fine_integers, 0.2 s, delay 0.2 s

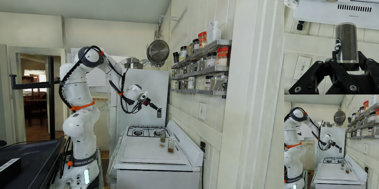R 569 91 300, 71 -47 -53, 46 87 -15, 43. Camera 50 -588 506, 44 89 -8, 90 -44 5
56904,9121,29982,4333,21165,-4500,4335

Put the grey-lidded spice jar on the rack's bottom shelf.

56068,-179,41384,1651,20876,-7149,387
